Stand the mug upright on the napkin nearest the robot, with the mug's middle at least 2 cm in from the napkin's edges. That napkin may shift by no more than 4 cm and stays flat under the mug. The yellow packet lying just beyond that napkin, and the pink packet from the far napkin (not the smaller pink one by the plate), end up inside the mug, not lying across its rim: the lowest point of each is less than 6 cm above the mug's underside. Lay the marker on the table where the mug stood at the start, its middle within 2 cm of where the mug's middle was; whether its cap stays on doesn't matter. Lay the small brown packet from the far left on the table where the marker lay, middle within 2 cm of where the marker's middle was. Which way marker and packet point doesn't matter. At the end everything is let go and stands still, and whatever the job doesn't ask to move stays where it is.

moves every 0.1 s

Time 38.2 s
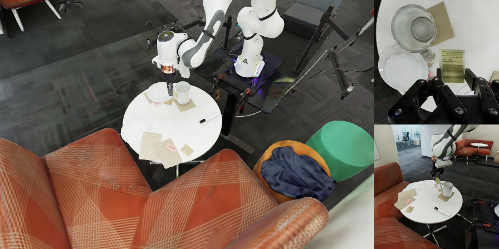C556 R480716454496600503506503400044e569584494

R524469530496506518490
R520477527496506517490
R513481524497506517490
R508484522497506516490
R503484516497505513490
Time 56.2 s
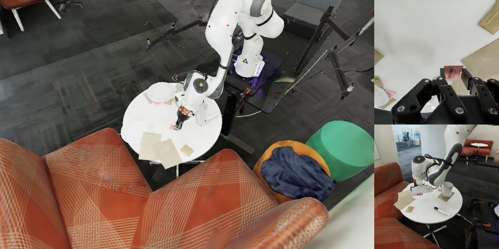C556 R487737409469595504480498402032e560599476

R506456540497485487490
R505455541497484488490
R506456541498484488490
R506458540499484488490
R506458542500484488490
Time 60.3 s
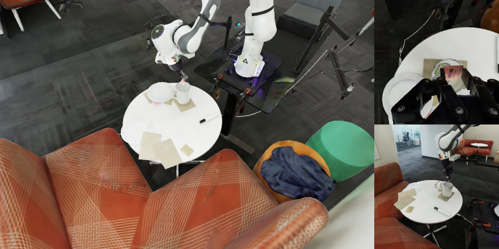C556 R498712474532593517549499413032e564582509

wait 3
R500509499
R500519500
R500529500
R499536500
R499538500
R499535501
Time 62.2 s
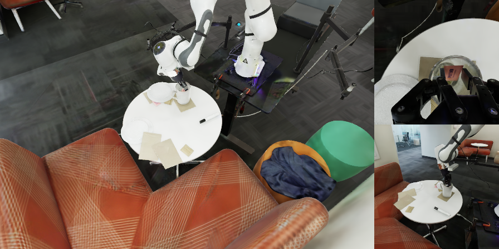C556 R499731474533593518551499414032e554589506

R500508501501503502490
R499506501500503502490
R498504501500503503514
R498503501500502503511
R499503500500502502511
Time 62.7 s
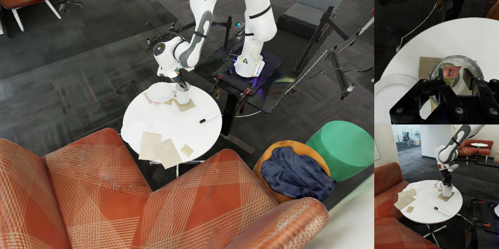C556 R499732474533593518551499414038e553589506

R499502501500502502505
R500502501
R501502501
hold
hold
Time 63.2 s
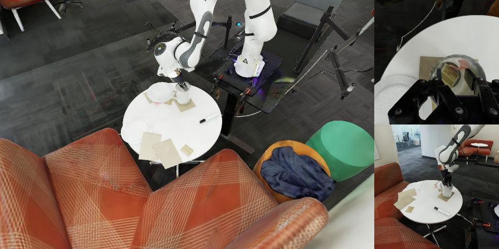C556 R498733474532593517549499413043e553589506

hold
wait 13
R501490500
R501481500
R501471500
R503465500
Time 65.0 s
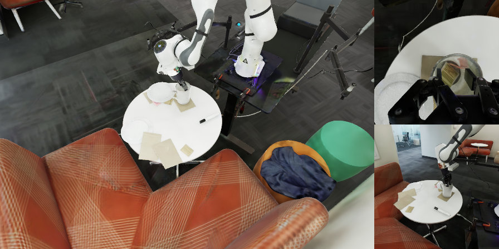C556 R497729475530594518549501413043e556587507

R505457498499500500500
R507451496498500502500
R519464485496500503500
R530479475495499504500
R535492472495499504500
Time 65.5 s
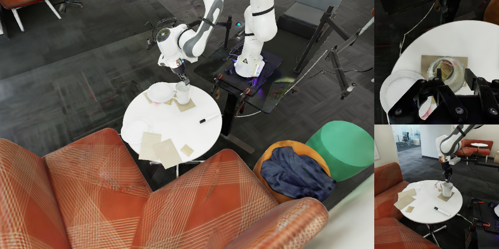C556 R500716471526595516548501413043e566581508

R535507470495499505500
R533517469495500506500
R532522469495501506500
R532525468495501506500
R531524467495501506500
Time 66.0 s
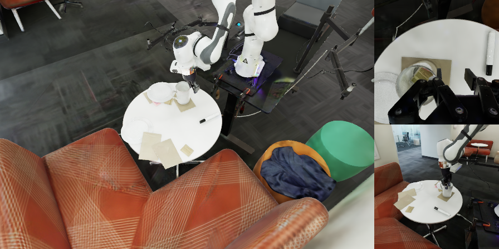C556 R512723460518598511550501413043e572579506

R530524466495502506500
R529524466495502506500
R529526466495501506500
R528527466496501506500
R519521474497501504500
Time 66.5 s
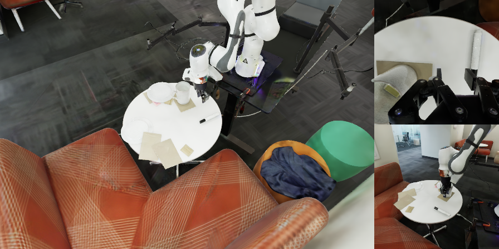C556 R524731450509599506549501413043e573579502

R518522474497501503500
R516522474497500503500
R516522473497500504500
R517522474497500503500
R511517480498501502500
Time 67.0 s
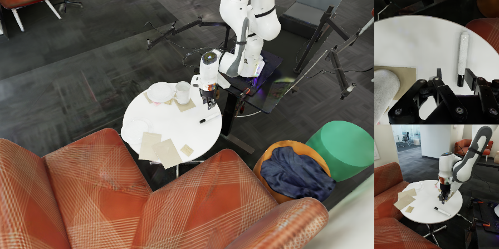C556 R532738442504600503549500413043e571581498

R507515484498501502500
R504513487
R504513488
R504512488499500501500
R503511488
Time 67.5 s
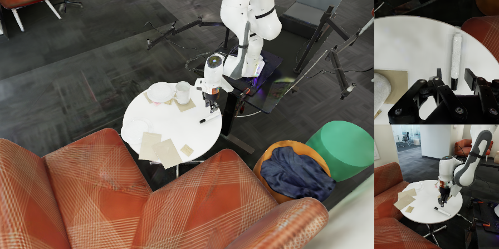C556 R535741438502600501549500413043e570583495

R503511488499500502500
R503511489
R503511490
R501509492
R499507493
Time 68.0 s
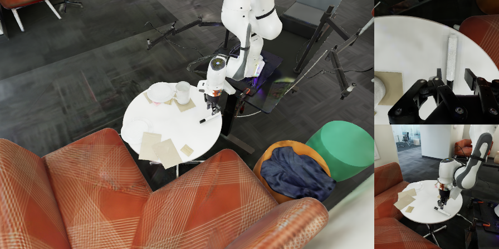C556 R537742436500600501549500413043e569584492

R497506494
R497506495
R497506495
R497506495
R497505495
R497504495
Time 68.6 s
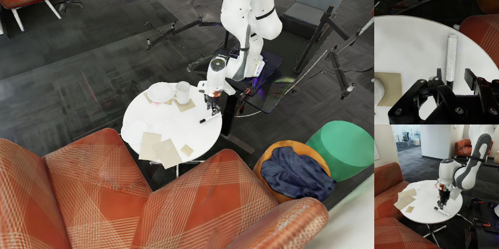C556 R537743436500600500549500413043e569585492

R497502495
R498501497
hold
hold
hold
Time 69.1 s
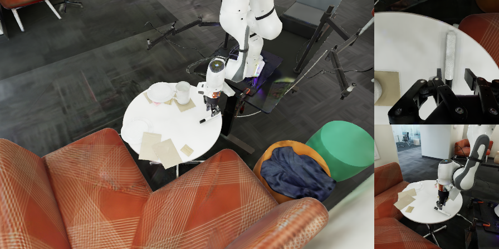C556 R536744435501600500549500413043e567586491

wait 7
R501508501
R501515502
R501516501
R501520499
R500520497
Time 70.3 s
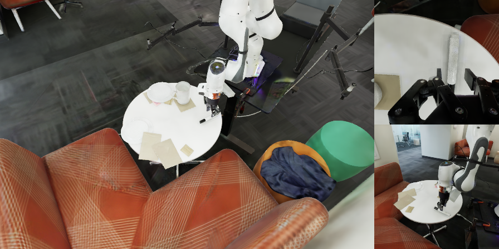C556 R536747436500600502549501413043e566587489

R499518496
R499517495
R498516494
R498514495
R498513495
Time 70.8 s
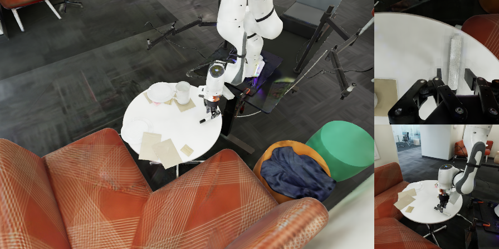C556 R537752436500600502549501413043e564590486

R498513495
R499512495
R499512495
R499510496
R499508496
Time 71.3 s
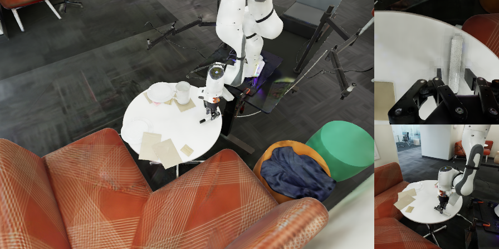C556 R537754436501600502549501413043e563592484

R498506496
R498505496
R498504496498501500460
R499504497498501500460
R499504498499500500460
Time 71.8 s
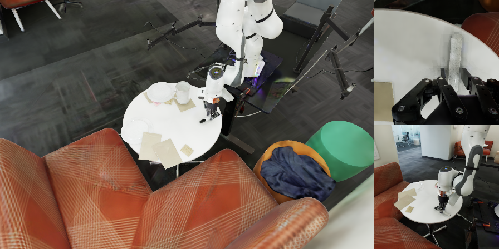C556 R536755435500600501549500413027e562592483

R500503499499500500469
R500502499500500500478
R500501499500500500483
R500501500500500500483
R500501500500500500483
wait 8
R500489500500502500490
R499476500500504500490
R487469497500510500490
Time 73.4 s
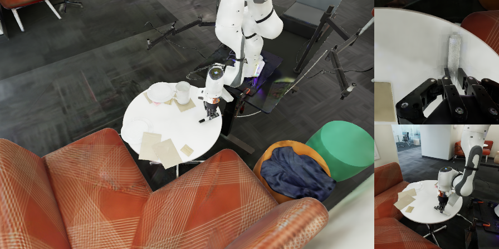C556 R536755435500600500547500412017e562592483

R475462496500515500490
R467460497501517500490
R461467496501518499490
R460476496502518498490
R459483494501518498490
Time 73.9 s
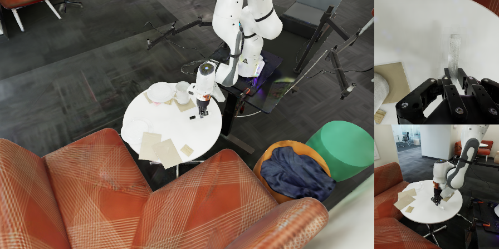C556 R521746432498600499528500404017e562590487

R471488495501514498490
R469493494501514497490
R467496493501515497490
R460496492501517497490
R468496493501514497490
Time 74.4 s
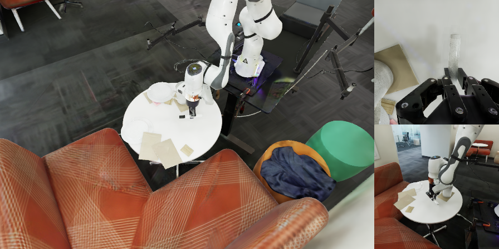C556 R506745430498600499509499400017e558593487

R467496492501514497490
R465496491501515497490
R460495490501517497490
R469495492500514497490
R471499491500513497490
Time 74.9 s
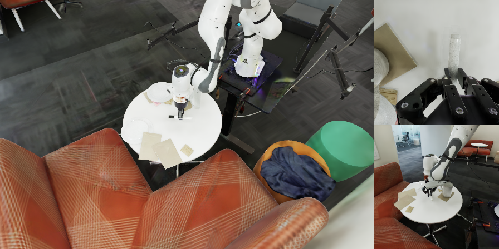C556 R491745427497600500492500400017e553598484

R476503492500513496490
R478504492500512496490
R480504492500511496490
R486502493500509496490
R492502494500507496490
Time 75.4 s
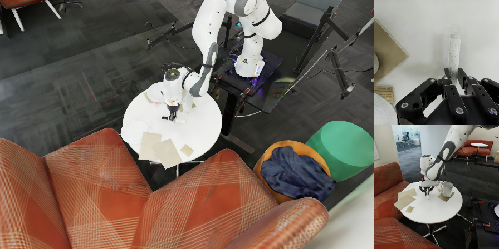C556 R482749426497600500479500402017e549604482

R498503495500506496490
R501503496500505496490
R503503497500504497490
R503501497500504497490
R504501497499503497490
